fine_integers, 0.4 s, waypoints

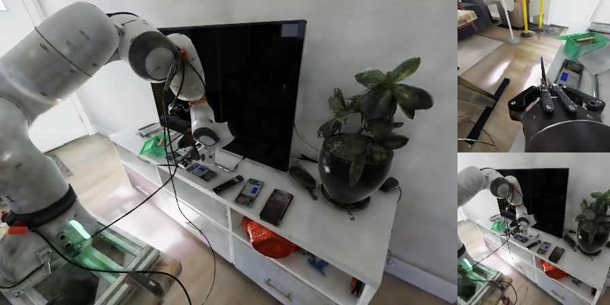R 491 70 51, -23 79 -57, 96 28 -1, 10. Camera -95 -589 631, 72 44 -54, 48 -87 -8
49093,7026,5091,-13669,-18105,-7090,1009

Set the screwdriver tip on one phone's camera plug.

52317,6930,5734,-17073,-15675,-9112,22
